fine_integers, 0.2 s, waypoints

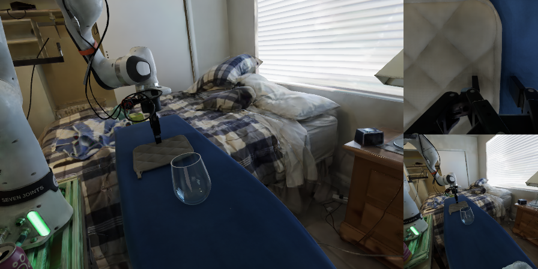R 391 189 0, -3 -15 -99, 18 97 -15, 42. Camera 201 -654 341, 38 85 -37, 89 -45 -11
39067,18911,-45,-2785,-31083,2378,4162

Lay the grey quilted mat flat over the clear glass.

39064,18926,-32,-2813,-31077,2364,4175
